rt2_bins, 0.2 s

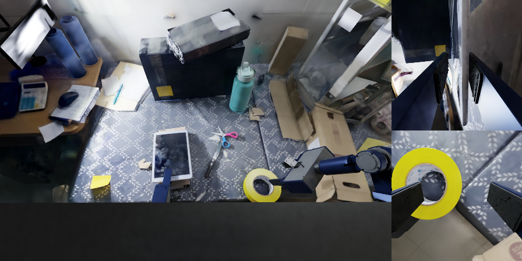R 356 -314 103, 24 24 -94, 71 -70 0, 85. L 361 104 79, 96 -5 -26, -26 -1 -97, 23. Base. Head 0 57. Camera 120 2 776, 54 0 -84, 0 -100 0

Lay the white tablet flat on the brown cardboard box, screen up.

0 128 128 128 128 128 128 0 120 126 127 126 153 120 150 128 128 128 128 128
